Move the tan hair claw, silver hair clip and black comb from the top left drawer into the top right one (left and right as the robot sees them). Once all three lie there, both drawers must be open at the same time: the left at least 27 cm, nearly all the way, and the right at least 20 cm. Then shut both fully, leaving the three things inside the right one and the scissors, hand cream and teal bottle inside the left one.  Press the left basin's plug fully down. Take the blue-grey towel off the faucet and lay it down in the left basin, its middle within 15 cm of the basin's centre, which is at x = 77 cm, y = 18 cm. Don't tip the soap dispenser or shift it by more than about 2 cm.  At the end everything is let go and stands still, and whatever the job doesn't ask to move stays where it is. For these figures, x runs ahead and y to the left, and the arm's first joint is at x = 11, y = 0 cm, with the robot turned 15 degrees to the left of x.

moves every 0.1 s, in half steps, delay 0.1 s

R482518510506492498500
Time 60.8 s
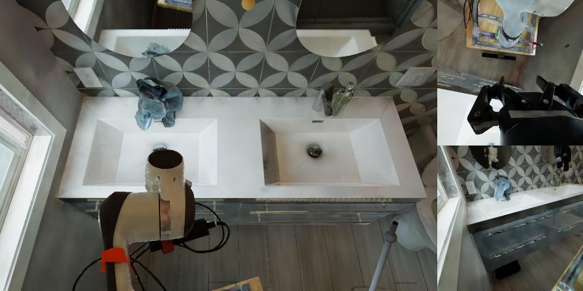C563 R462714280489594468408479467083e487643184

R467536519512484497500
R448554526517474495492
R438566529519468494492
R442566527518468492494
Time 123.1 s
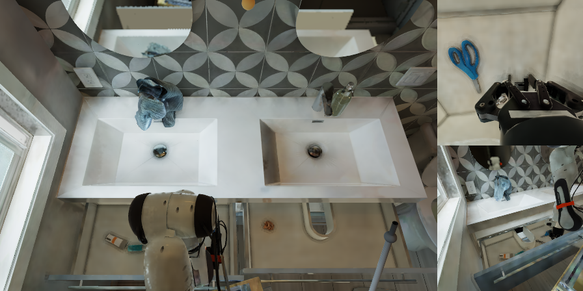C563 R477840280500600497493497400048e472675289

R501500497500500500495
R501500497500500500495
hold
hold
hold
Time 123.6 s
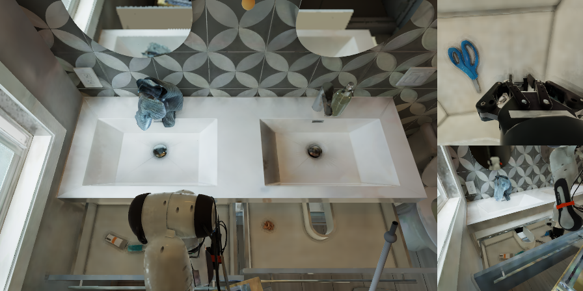C563 R477840280500600497493497400043e472675289

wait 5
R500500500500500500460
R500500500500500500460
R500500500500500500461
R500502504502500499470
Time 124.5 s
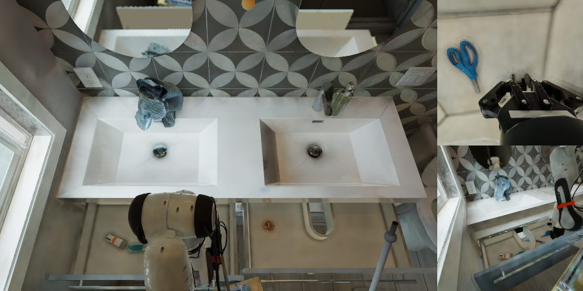C563 R477839279500600496493496400020e472674289

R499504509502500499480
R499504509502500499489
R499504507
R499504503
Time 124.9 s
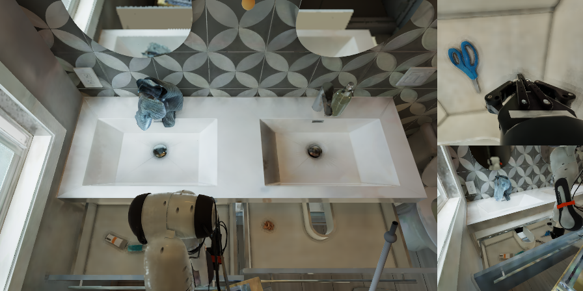C563 R477839280500600497492497400000e472674289

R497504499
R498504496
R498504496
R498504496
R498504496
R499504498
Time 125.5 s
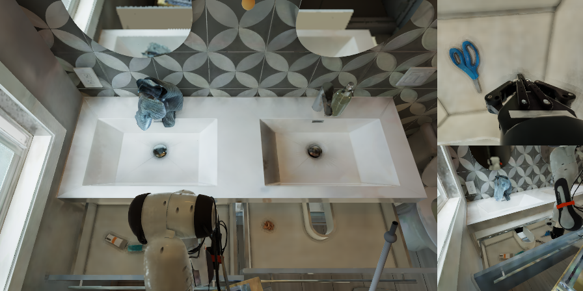C563 R477839280500600497493497400000e472674289

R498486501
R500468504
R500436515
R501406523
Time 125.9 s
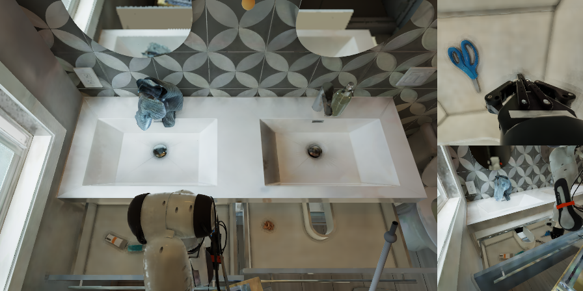C563 R477839280500600497493497400000e472671287

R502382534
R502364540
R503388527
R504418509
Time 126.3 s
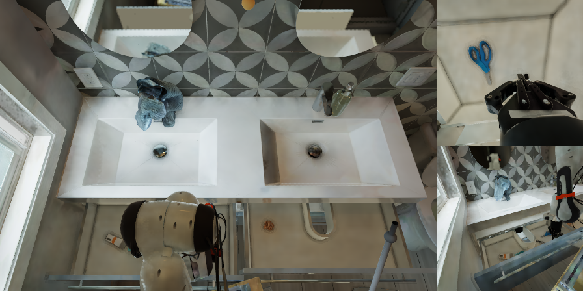C563 R476826288501600497493497400000e474660278

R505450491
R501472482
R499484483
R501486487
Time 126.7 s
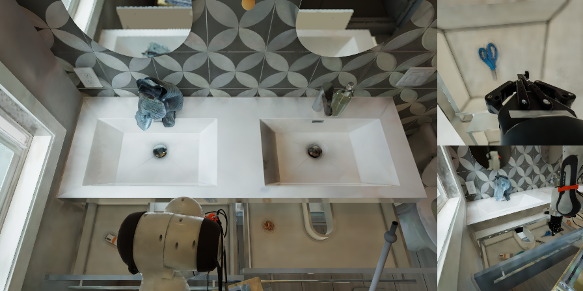C563 R477822288501600498492498400000e476652270

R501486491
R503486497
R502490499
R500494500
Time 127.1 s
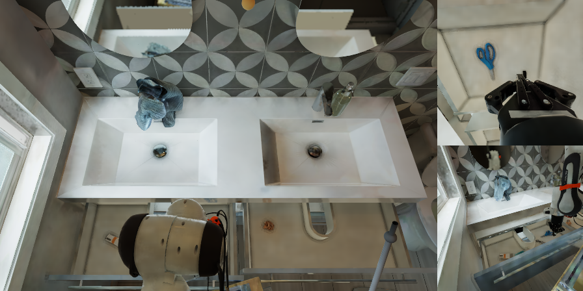C563 R477820286500600497492497400000e477651268

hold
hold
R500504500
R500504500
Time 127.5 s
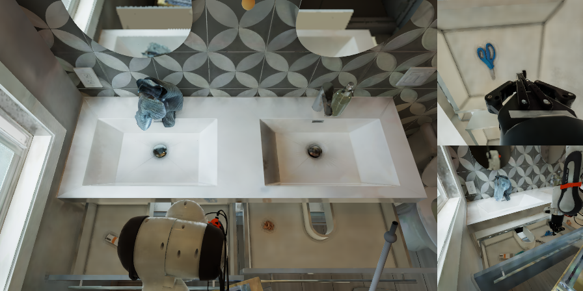C563 R477820286500600497492497400000e477650267

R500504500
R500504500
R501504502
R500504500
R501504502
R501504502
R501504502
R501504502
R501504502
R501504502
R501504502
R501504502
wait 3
